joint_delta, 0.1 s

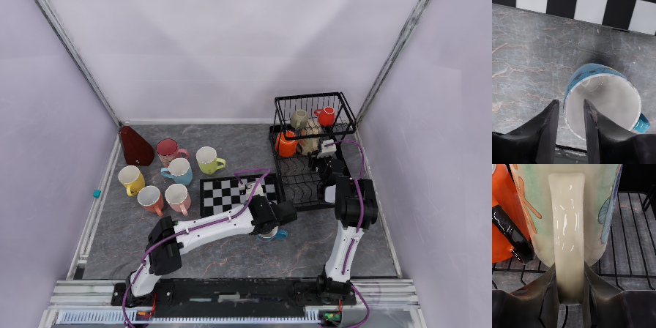R joints -8 124 54 63 -19 -3, 537 -324 60, 97 19 -12, 19 -98 0, 19. L joints -69 122 113 -76 -30 -85, 204 -75 120, 48 12 -87, 28 -96 2, 25. Camera -94 -40 981, 53 0 -85, 0 -100 0

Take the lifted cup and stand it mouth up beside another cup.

R498485487501494500481 L503471550453501498501
